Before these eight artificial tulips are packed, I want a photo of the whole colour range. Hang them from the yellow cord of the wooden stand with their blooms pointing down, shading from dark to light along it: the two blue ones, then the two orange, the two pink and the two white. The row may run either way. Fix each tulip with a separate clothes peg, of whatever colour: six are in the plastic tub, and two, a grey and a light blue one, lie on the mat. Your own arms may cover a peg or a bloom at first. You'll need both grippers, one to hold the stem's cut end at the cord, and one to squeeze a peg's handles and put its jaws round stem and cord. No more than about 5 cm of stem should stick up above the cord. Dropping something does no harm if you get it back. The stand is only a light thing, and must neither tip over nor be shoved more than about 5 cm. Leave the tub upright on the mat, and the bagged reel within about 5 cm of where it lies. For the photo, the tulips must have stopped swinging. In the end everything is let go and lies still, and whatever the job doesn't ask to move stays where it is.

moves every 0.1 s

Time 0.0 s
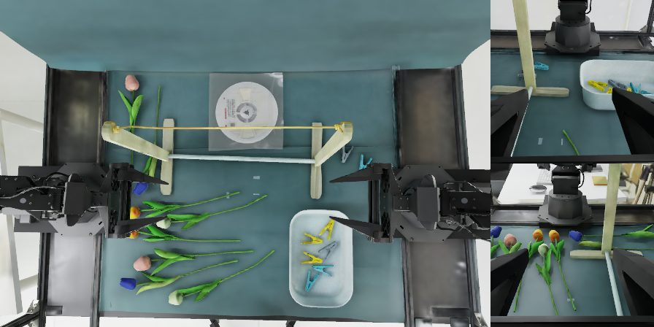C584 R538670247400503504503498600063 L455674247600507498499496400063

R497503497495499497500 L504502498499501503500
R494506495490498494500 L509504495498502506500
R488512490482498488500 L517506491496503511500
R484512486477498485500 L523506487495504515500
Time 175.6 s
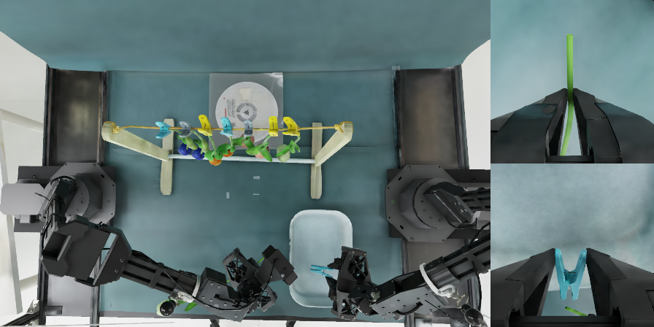C584 R546720202476597507480502402021 L500729205516597519564505423003

R498493498 L503482489498502496497
R497495498 L504484489498502496497
R497495498 L504484489498502496497
R498497499 L504484489498502496497
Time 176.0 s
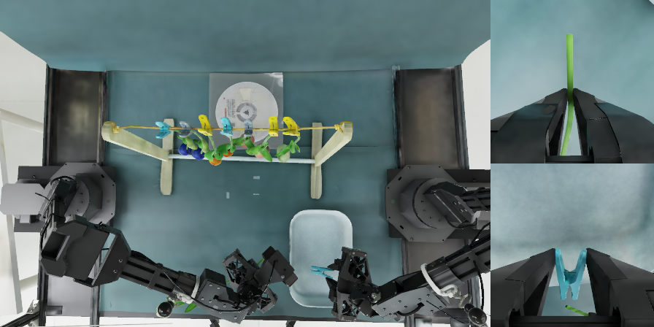C584 R546719202475597507480502402021 L501728204517597519563504423003

R498498499 L502487491499502497497
L501492494
L500496496
L501498500
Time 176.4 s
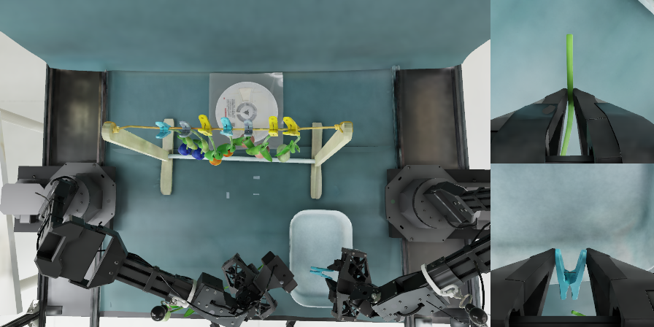C584 R546718202475597506480501402021 L501725202519597517562502422003

hold
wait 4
R499489502498504500500 L502492502501500499497
R498478504497507500500 L503484503502500499497
R493462510492517501500 L508473507506499496497
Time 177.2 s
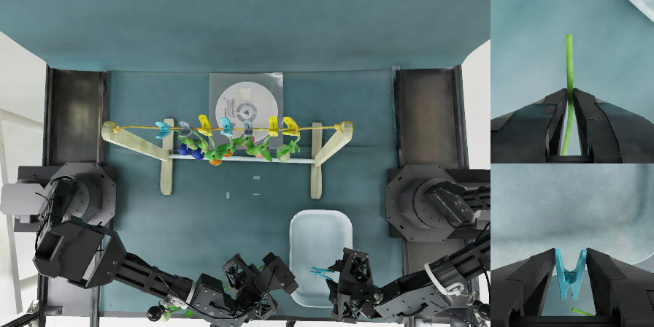C584 R545713202475597505475498403021 L502721203521596519562503422003

R491454515488526500500 L511467511510498493497
R489449519484531500500 L514464514512496490497
R490449520483533500500 L515463514513496489497
R490449522483533501500 L516463516514495488497
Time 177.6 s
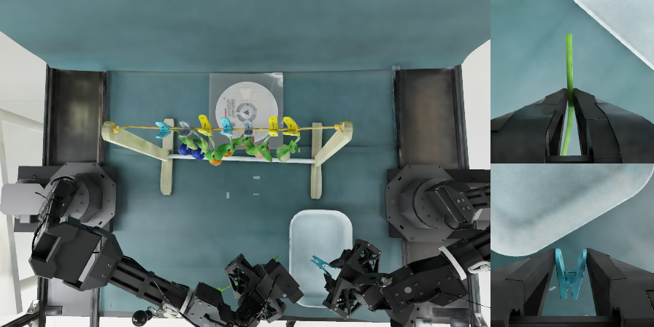C584 R541696208474596497443482420021 L507709208530589533565506424003

R491448522483533501500 L517463518515494488497
R490446524482532502500 L518462520515493487497
R490445525482532502500 L517464521516493487497
R490445527481533502500 L518468522517492486497
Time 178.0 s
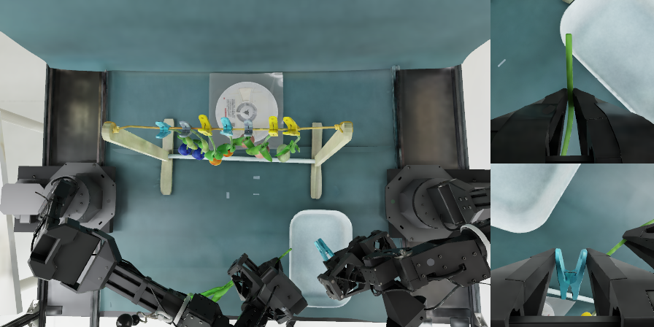C584 R538677217467594488418466454021 L513693215542576550571507430003

R490445527481533503500 L519470522517492486497
R490445529481532503500 L519472521517492487497
R490446529481531503500 L518472522517492486498
R491447530481532503489 L517472524517491486497
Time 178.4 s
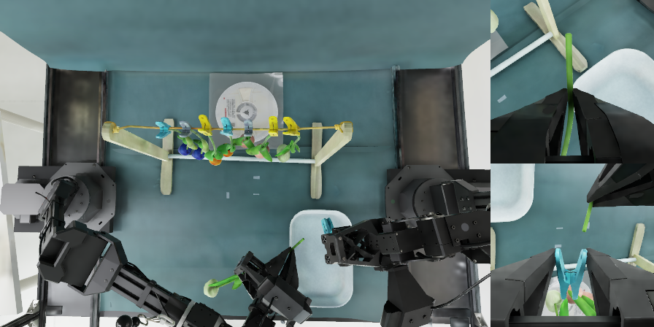C584 R535658228457589483410456498020 L520680222549556567578505438003

R491448531481532504489 L518472526517490486497
R491449531480531505492 L517472527517490485497
R491450532480531505500 L516472530517490485497
R490452533479530505500 L515472533518490484498
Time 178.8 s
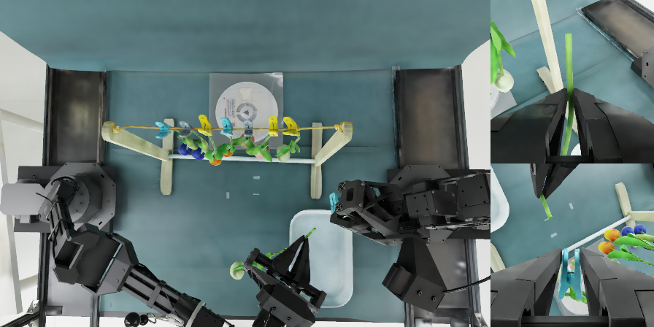C584 R533639240444581483421455542013 L525667230550533580585500447003

R489455534479530505500 L514472535518489484498
R489458537479530506500 L513473536518489484498
R489460537479530506500 L511473536518490484498
R488464539479530506500 L509475537519490484498
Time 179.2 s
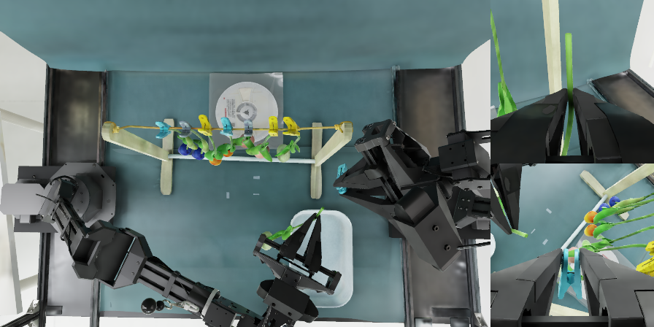C584 R531623253432572488448464578012 L528654242545506589589490456003

R487467539479529507500 L508475539519491484498
R485473541479528507500 L507477542519491485498
R484478542478527508500 L505478545519492485498
R478491537481523507500 L502485548516493488498
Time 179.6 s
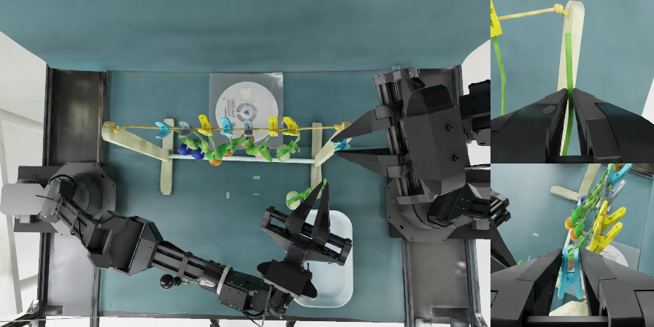C584 R527614267423564496481483597012 L530643256534479592590479462003

R474501531484519506500 L499490550514495491498
R475509518490511504500 L497499544509497496498
R478513510495505502500 L493498538505499498498
R485512504497502500500 L493498526
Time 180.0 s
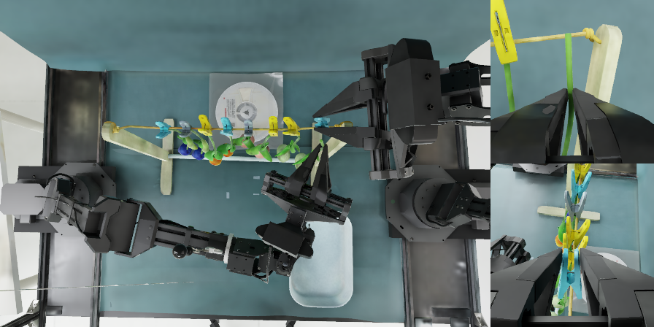C584 R521614273419559501495491599012 L529642271529468590590476463003

R490511502497501499500 L495499518
R493508499 L498501508
R495507500 L500503504
R495507500 L500502503
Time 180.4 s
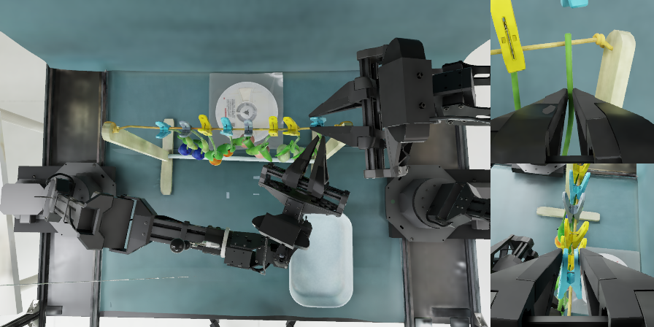C584 R521615274419559501496491600012 L528641273529468590590477462003

R495506500 L500502503
R496505500 L499502503
R496504499 L499502503
R498502499 L499501502
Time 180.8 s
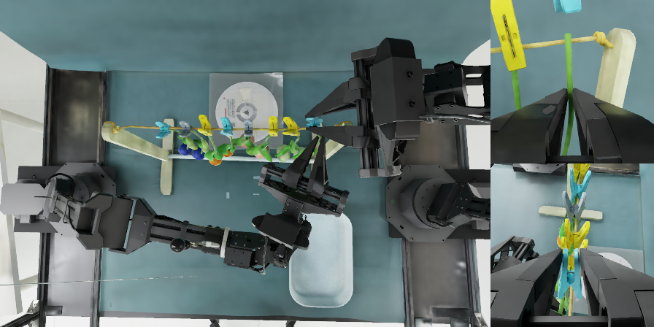C584 R520617274420560501496493600012 L528642273530468590590477462003

L500501502
L500500502
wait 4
R499501500 L500500501
R498502500 L500501502
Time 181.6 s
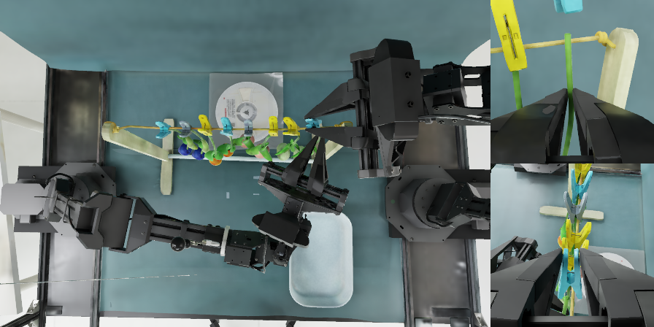C584 R519617274420560500495493600012 L528642273529468590590477462003

R498503501 L500501503
R498504501 L500501503
R500506501 L500502502
R502507500
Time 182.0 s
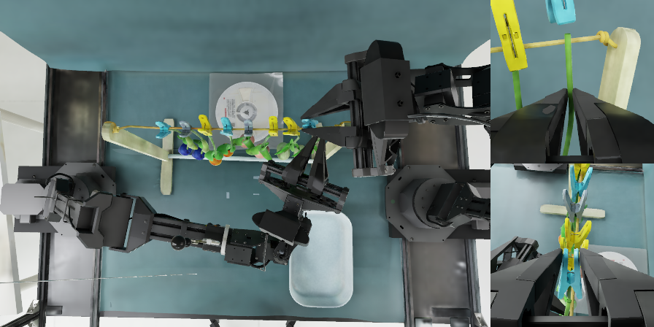C584 R518619274420560500496495600012 L528642274529468590590477462003

R504506500
R505503500502501501500
R505503502
R505502502501503501500
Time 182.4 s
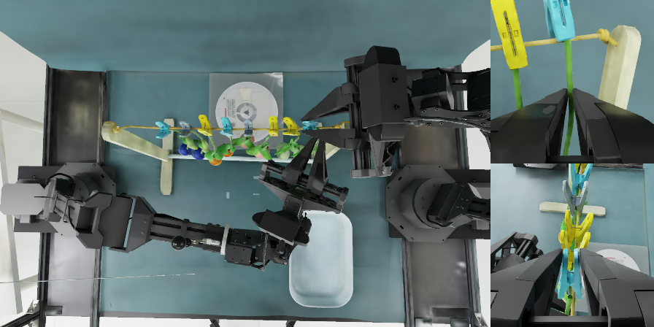C584 R519622274420560501497495600012 L528642274530468590590477462003

R506504502501503501500
R507504502502503501500
R506504502
R504502501
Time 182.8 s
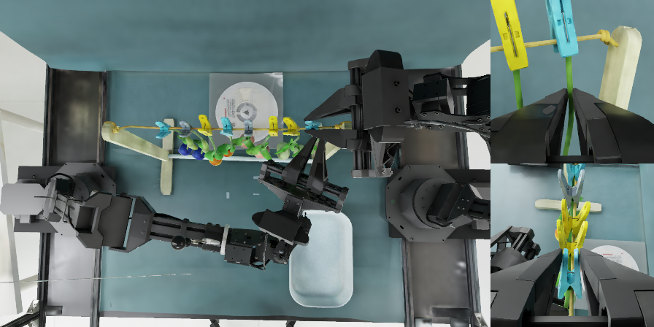C584 R520624275420560503499494600012 L528642274529468590590477462003

R503501500
R503499500
R503499500
R503498500
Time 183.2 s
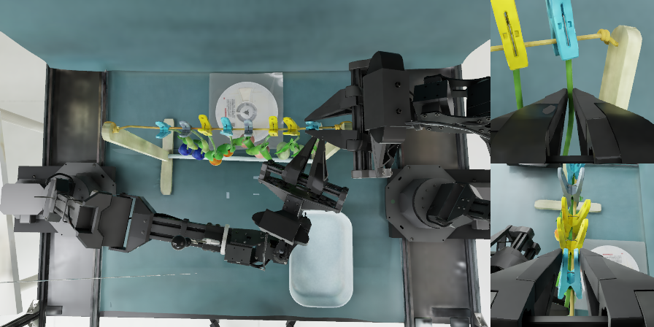C584 R521625274420560503500494600012 L528642274529468590590477462003

R503498501
R502499500
R502499500
R502498501
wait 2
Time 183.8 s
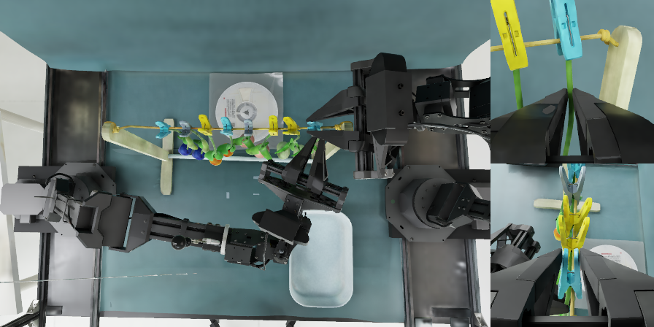C584 R521625274420560504499493600012 L528642274529468590590477462003

hold
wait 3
R500499500500500500514
R500500500500500500514
R500499500500500500509
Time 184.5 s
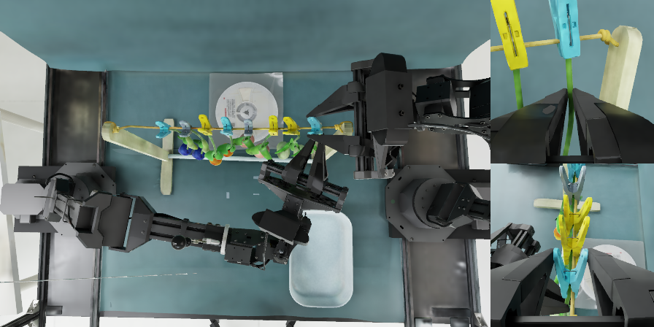C584 R521625274420560504499493600024 L528642274529468590590477462003

hold
hold
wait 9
R499500500499501500510 L500500500500500501514
R499501500499500500510 L501500499500500501513
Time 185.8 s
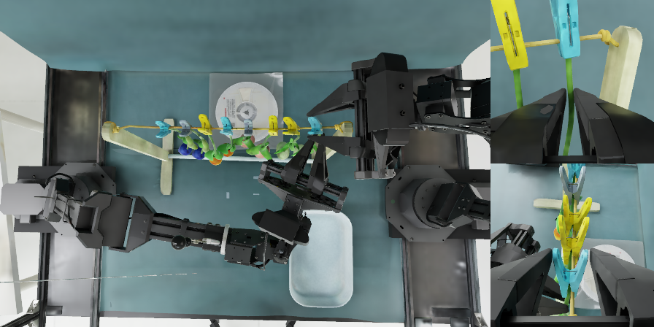C584 R521624274420560504499493600030 L528642274529467590590477462009

R499500500500500500506 L500500500500500500509
hold
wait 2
R503499500 L499500497
R505498500 L499500492
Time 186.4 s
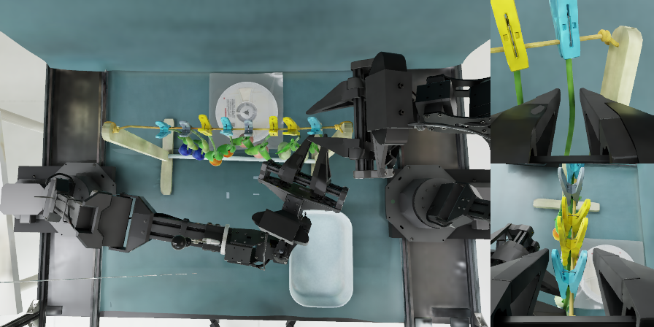C584 R521624274420560504499493600033 L528642274529467590590477463014

R510494499 L495499486
R515490499 L493500478
R522485500 L489501468
R526483499 L486502463
